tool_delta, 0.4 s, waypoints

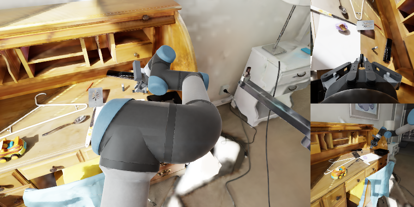R -84 644 776, -46 84 28, -13 -38 92, 12. Camera 759, 1 70 72, 100 -1 0

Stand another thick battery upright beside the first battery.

R495520566487475424489
